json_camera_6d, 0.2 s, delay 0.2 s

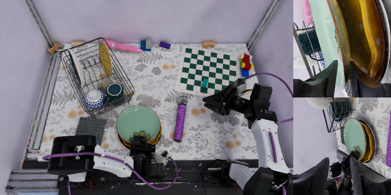R 244 15 872, -74 -33 59, 34 57 74, 36. L -43 189 957, 11 -52 85, -5 85 53, 19. Camera 979, 1 -50 -87
{"right": {"position": [0.244, 0.015, 0.872], "rotation": [0.585, -0.749, 0.311, 0.340, 0.574, 0.745], "gripper": 0.036}, "left": {"position": [-0.043, 0.189, 0.957], "rotation": [0.992, 0.102, -0.071, -0.049, 0.849, 0.527], "gripper": 0.019}}

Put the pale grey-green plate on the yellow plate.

{"right": {"position": [0.244, 0.016, 0.872], "rotation": [0.584, -0.750, 0.311, 0.340, 0.574, 0.745], "gripper": 0.036}, "left": {"position": [-0.049, 0.215, 0.931], "rotation": [0.992, 0.113, -0.061, -0.067, 0.864, 0.498], "gripper": 0.017}}
